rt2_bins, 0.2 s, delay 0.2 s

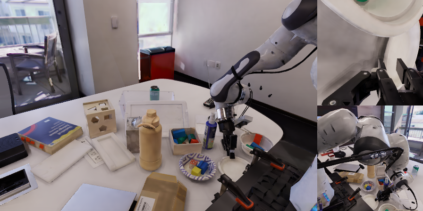R 325 -193 23, -58 46 -68, -53 42 74, 23. Camera 35 516 639, 65 -60 -47, -67 -75 2

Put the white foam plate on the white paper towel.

0 128 128 128 128 128 128 187
